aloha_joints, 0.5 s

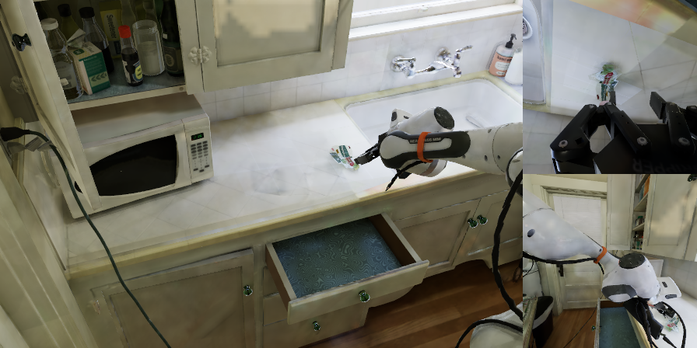R joints -78 49 41 -96 -7 167 -42, 613 -521 105, 62 -10 -78, 15 99 -1, 54. Camera 158 572 1075, 46 -58 -68, -78 -62 0
[-1.366, 0.863, 0.715, -1.681, -0.130, 2.914, -0.732, 0.61]

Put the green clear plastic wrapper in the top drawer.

[-1.324, 1.082, 0.778, -1.354, -0.126, 2.790, -0.866, 0.61]
